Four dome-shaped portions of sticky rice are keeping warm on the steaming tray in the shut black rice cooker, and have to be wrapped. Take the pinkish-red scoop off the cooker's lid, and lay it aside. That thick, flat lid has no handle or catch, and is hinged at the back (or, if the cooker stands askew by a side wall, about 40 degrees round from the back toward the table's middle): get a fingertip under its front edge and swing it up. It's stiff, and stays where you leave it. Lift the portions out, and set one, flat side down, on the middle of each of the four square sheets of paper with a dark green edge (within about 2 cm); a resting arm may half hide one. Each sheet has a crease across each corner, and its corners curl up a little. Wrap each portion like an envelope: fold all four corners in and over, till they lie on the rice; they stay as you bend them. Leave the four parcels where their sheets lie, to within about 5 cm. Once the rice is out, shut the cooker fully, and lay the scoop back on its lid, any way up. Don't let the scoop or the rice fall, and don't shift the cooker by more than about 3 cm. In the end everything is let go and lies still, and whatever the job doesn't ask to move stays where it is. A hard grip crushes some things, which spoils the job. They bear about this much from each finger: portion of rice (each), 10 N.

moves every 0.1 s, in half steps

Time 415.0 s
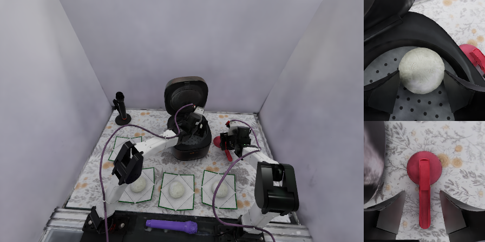C549 R566693374483563576597498523063 L524678391536550579591501458079

L476442481489500512500
L477408491492498509500
L483380503499496502500
L441368508510490490500
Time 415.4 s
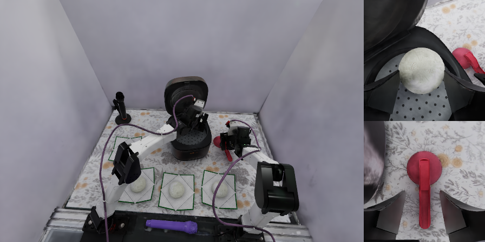C549 R566693374483563576597498523063 L523663392535549579591501459079

L397380504516486484500
L349438486508484491500
L337442482511484491500
L345448478514486490500
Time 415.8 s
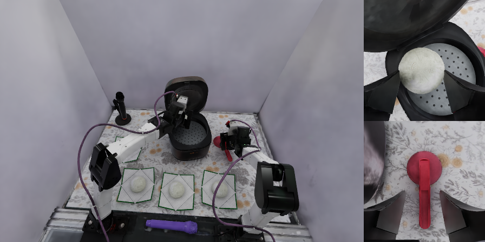C549 R566693374483563576597498523063 L498658389527550582595501469079

L358464472512490494500
L363488473511492495500
L362504475508492496500
L361516479509490497500
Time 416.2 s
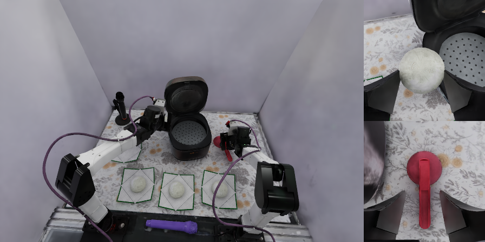C549 R566693374483563576597498523063 L476658384521548585597500476079

L362518482509490497500
L368524484512492496500
L372532484511492498500
L375542487513494499500
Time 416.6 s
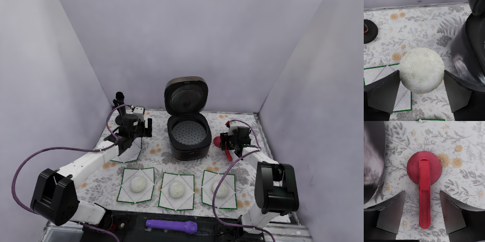C549 R566693374483563576597498523063 L449666379511548587599500487079

L378548486512494501500
L379548489514496500500
L376544492516494501500
L393560499513496502500
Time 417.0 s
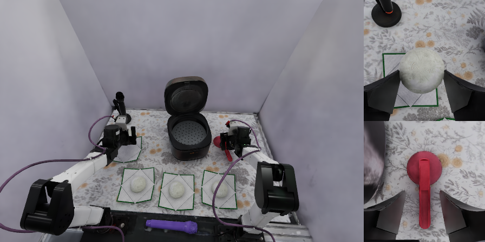C549 R566693374483563576597498523063 L425678375502548588600501497079

L413580506510496502500
L454592510508502503500
L485604511503506502500
L505594506500508500500
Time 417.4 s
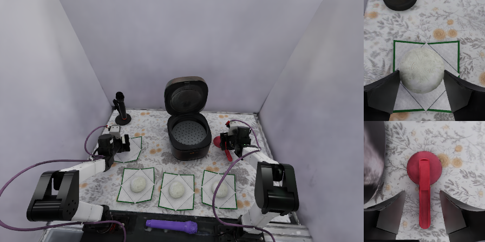C549 R566693374483563576597498523063 L412696372496550587600502503079

L513572506500508500500
L513544506503504499500
L514532505501502498500
L512522504
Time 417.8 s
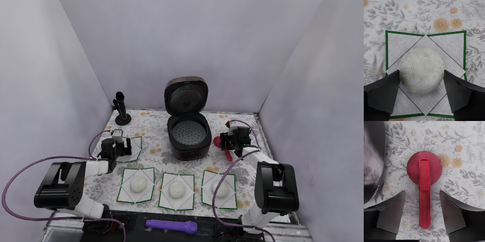C549 R566693374483563576597498523063 L413703371497550586600502502079

L512518504
L510516502
L510518502
L510518500
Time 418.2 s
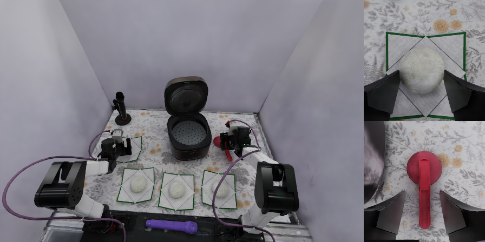C549 R566693374483563576597498523063 L413703372497549587600502502079

L510520500
L508518498
L507510500
L504502501
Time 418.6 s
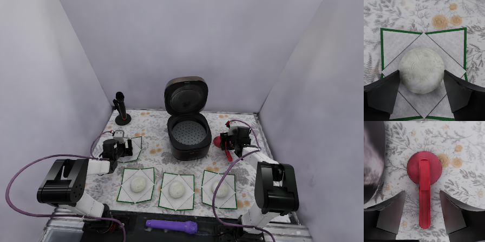C549 R566693374483563576597498523063 L414705372498551586600502501079

hold
hold
hold
hold
L503506499503500499500
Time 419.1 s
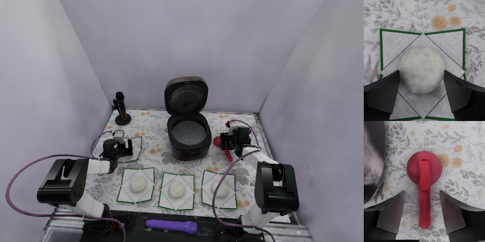C549 R566693374483563576597498523063 L414705372498550586600501502079

L507514500504498501500
L506526495502500501500
L504534491497500501500
L499522494497498501514
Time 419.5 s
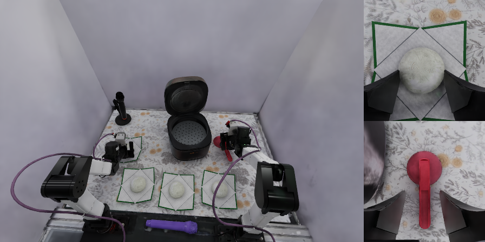C549 R566693374483563576597498523063 L415709371498551586600501501079

L498508499500498500509
L498508496497498501506
L497512493
L498516492493500500500
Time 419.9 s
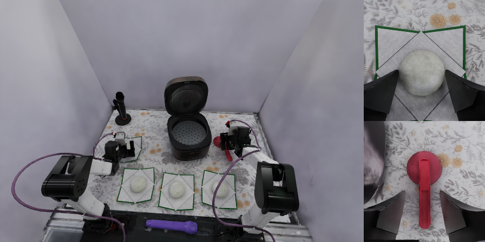C549 R566693374483563576597498523063 L415708372498548587600501502088

L498516492493500500500
L500516490493500500500
L499488484487500501500
L499458477481500499500
L502418477483502500500
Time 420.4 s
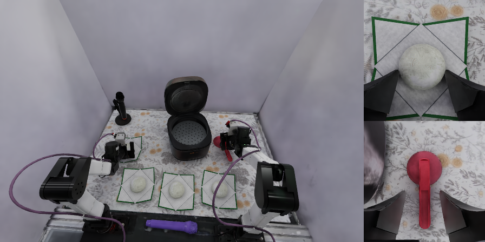C549 R566693374483563576597498523063 L415707369498554584600501502088

L506380487493504500500
L531362507503518495500
L555366519506532492500
L592386549512554486495
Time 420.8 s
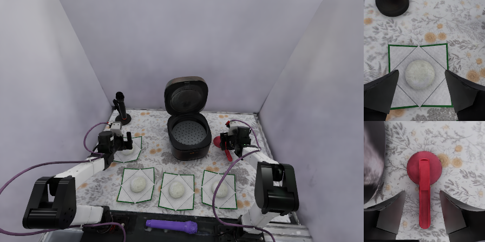C549 R566693374483563576597498523063 L418685374504548588600499496088

L620398573517570483495
L632398587524578483495
L634400588527582485495
L633390582531582483495
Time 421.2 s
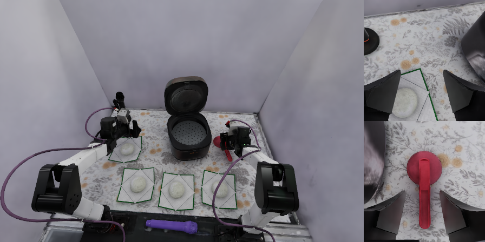C549 R566693374483563576597498523063 L435672388535538585593491466080

L629378577536582483495
L628380574534580482495
L626388568530580482495
L624400564524578480495
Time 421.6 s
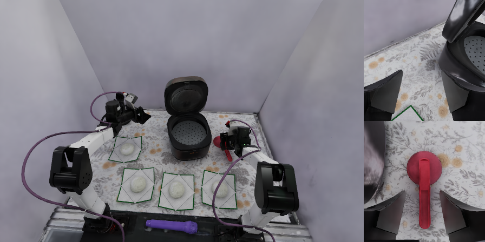C549 R566693374483563576597498523063 L452656404565521573575490435074

L620408559515578479495
L614414560511572481495
L612420560507566483495
L607434550506548487495
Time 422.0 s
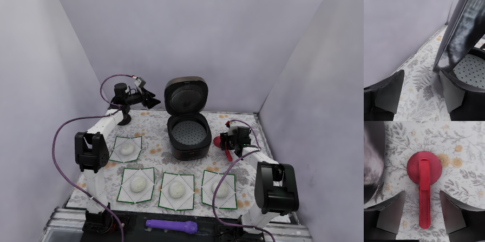C549 R566693374483563576597498523063 L469641420586506551551495414067

L601450541503532492495
L582470523499516497495
L563478517498504499495
L531488507500500500495
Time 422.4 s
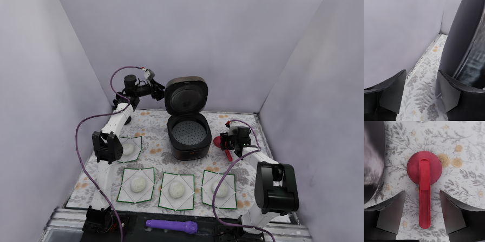C549 R566693374483563576597498523063 L481635427590500544544499410060

L518486503504502501495
L511490498503504502495
L508492496503504502495
L505498493499504502495
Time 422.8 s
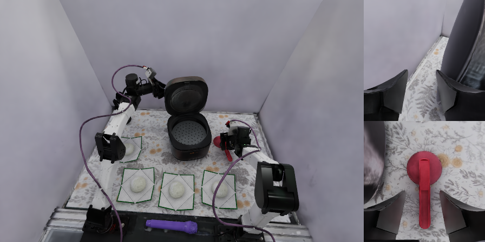C549 R566693374483563576597498523063 L483633428590499544544502410053

L503504492498502503495
L503504492498502503495
L502504494498502503495
L502502494498502503495
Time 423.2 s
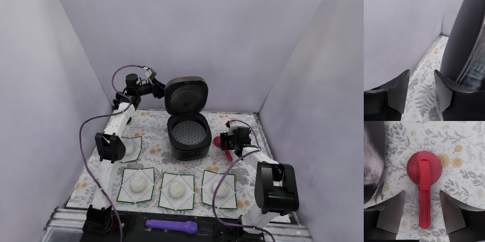C549 R566693374483563576597498523063 L483634427590500544544501410047

L502500494499502502495
L502494494502502501495
L501490496503502499495
L501492496503502499495
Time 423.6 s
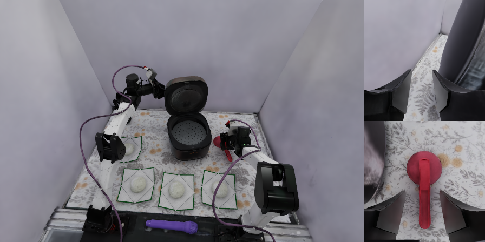C549 R566693374483563576597498523063 L483635427590501544544500410040

L499490497503502499495
L499490497503502499495
L498490499503500499495
L499498502501500498495
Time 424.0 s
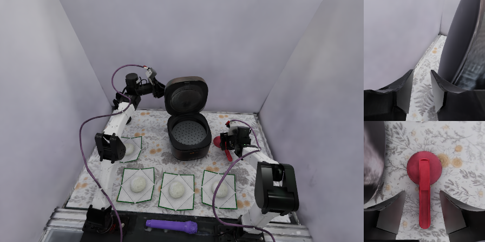C549 R566693374483563576597498523063 L483633426590500543543501410033

L499504502500500500495
L499504502500500500495
L499504502500500500495
L499504502500500500495
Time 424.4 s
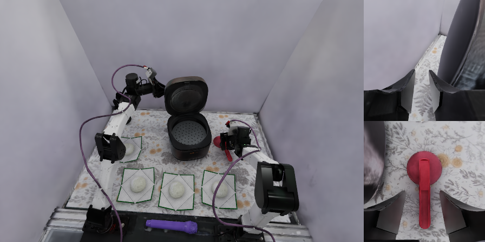C549 R566693374483563576597498523063 L483633426591500543543501409027

L499504502500500500495
L499504502500500500495
L501504503500500500495
L501502503500500500495
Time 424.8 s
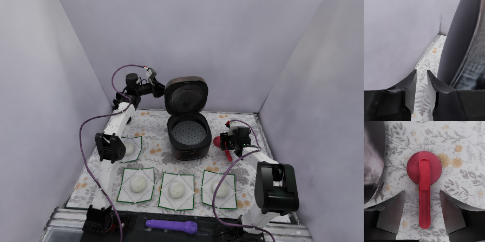C549 R566693374483563576597498523063 L483633426591500542542501409021

L502500501500500500495
L500500500500500500495
L500500500500500500495
L499500502500500500495
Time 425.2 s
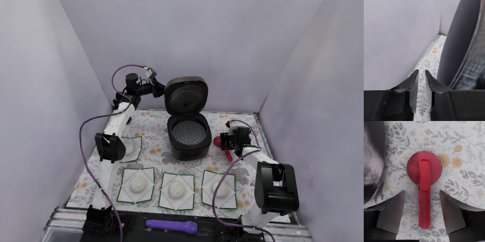C549 R566693374483563576597498523063 L483633426591500542542501409013

L500500500500500500495
L500500500500500500495
L502502501500500500495
L500502500500500500495
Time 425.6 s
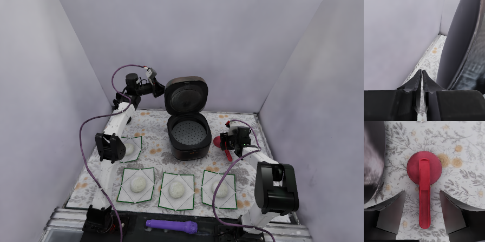C549 R566693374483563576597498523063 L483633426591500542542501409002

hold
hold
hold
L509474480511498498500
L517446458521496495500
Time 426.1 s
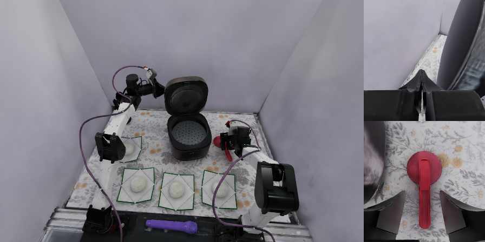C549 R566693374483563576597498523063 L484637426591502542542500409000

L522456440516496499500
L525428425520494499500
L519440399510494514500
L514480374493496527500
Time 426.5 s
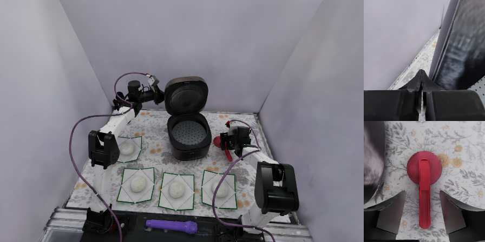C549 R566693374483563576597498523063 L483641420587506549549502413000

L523518343476504545500
L537550316461512556500
L552560302453522560500
L559570288447528563500
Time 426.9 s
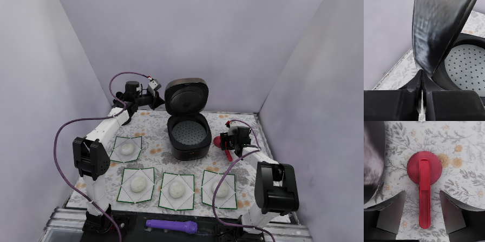C549 R566693374483563576597498523063 L478642409577527557557510418000

L562572305450528558500
L557570323457526555500
L508550391474510545500
L474526443489498534500
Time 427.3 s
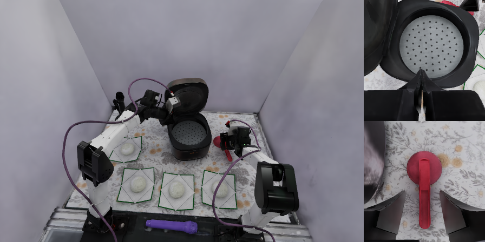C549 R566693374483563576597498523063 L492656381573560532539501408000

L474506475499494519500
L490496483506496509500
L495494487508498503500
L499490487510498500500
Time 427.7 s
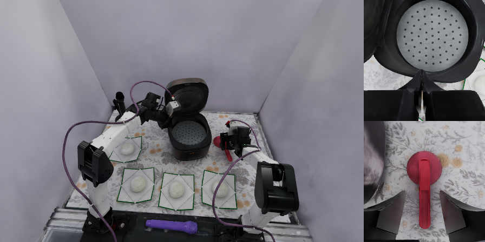C549 R566693374483563576597498523063 L490662379569565532541501409000

L501482488512498496500
L500476490512498494500
L497484486505498496500
L499496484499498497500
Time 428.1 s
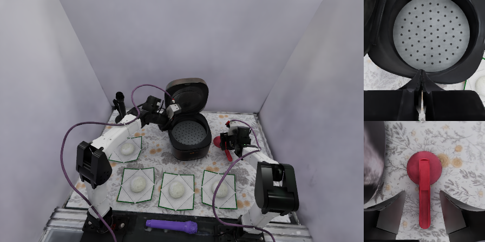C549 R566693374483563576597498523063 L490665378569565532541502409000

L497492486
L497488486
L500478490
L500478490
L500478490
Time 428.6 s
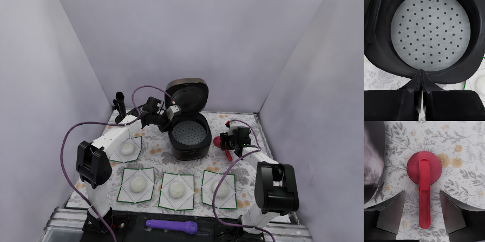C549 R566693374483563576597498523063 L490667378568566531541501409000

L500478490
L500476490
L499476494
L499482497
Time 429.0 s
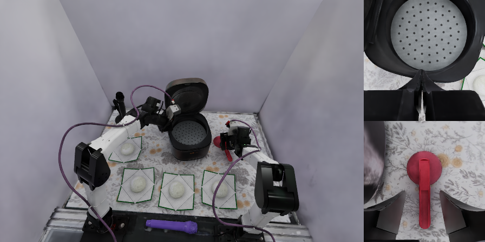C549 R566693374483563576597498523063 L490664376569565532541501409000

L500494500
L499506502
L499508502
L499508502
L499508502
L499508502
L499508502
L500508500
L500508500
L500508500
L500508500
L500508500
L500508500
L500508500
L500508500
L500506500
L499504502
L499504502
L479462505513516482540
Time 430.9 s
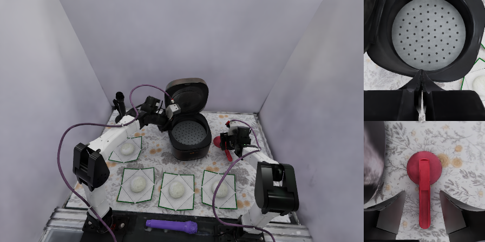C549 R566693374483563576597498523063 L490663376570564533541501409004

L457418509526534462540
L427374515538546446540
L401324524551548433540
L415296548562548428540
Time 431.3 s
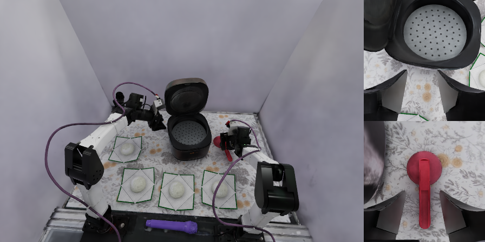C549 R566693374483563576597498523063 L477656383584546529532501405068

L440296563565552428535
L476308583563550437514
L494338596555546446507
L536394578533534460500
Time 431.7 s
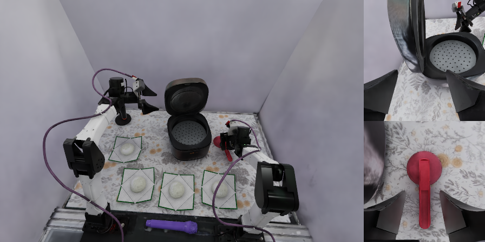C549 R566693374483563576597498523063 L471631400597511522519522404092

L568424559519524469500
L590454531504510483500
L599468515495500494500
L589474501494498498500
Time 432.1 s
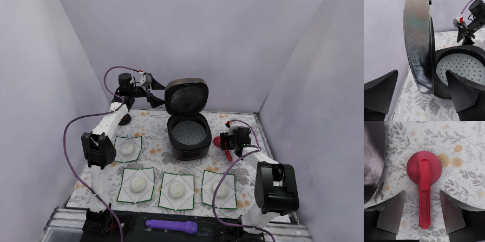C549 R566693374483563576597498523063 L484627407599502515514523404092

L569478506496494499500
L540476506498494499500
L518474505503494499500
L505476503
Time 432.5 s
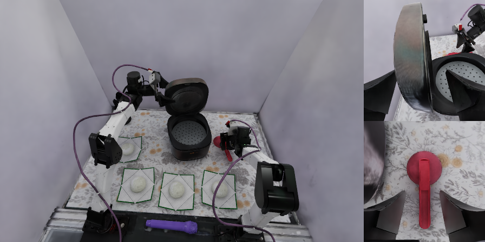C549 R566693374483563576597498523063 L493625406599501514513525404092

L500476500
L497484501
L496490502
L498490503
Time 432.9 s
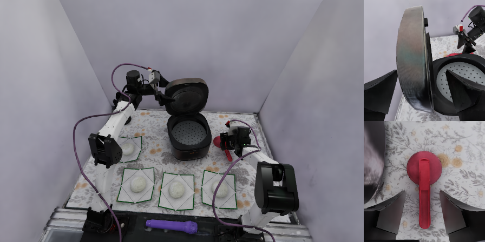C549 R566693374483563576597498523063 L493624406599501515514525404092

L497490501
L497490501
hold
hold
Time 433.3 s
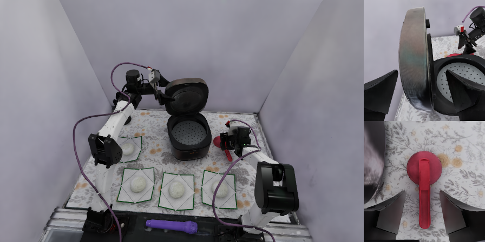C549 R566693374483563576597498523063 L493623406599501516515524404092

hold
L501496498
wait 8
L507486469504512498500
L517474437507522497500
L523478421504526498500
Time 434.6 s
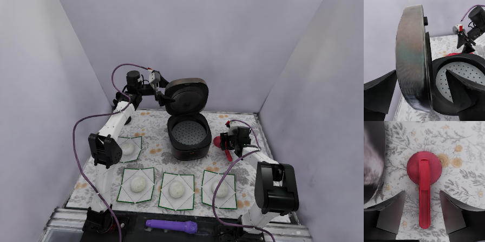C549 R566693374483563576597498523063 L493625405599501513513524404092

L525474408503526499500
L522474398505522503500
L521488386502522508500
L518506369500518517500
